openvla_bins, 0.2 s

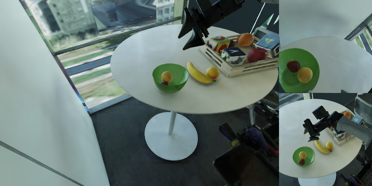R 175 -204 545, -76 37 54, -21 -92 33, 57. Camera 457, -9 -69 -72

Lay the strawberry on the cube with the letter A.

114 140 120 129 122 118 195
